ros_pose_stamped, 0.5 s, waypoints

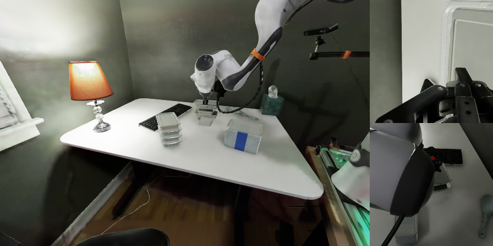R 614 -294 149, 20 -72 -66, -19 64 -75, 0. Camera 323 506 414, 43 -78 -45, -87 -48 0
pose: {position: {x: 0.6142, y: -0.2943, z: 0.1490}, orientation: {x: -0.129, y: 0.903, z: -0.406, w: 0.054}}
gripper: {position: 0.0002}

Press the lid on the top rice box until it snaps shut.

pose: {position: {x: 0.6109, y: -0.2918, z: 0.1502}, orientation: {x: -0.145, y: 0.894, z: -0.418, w: 0.071}}
gripper: {position: 0.0000}
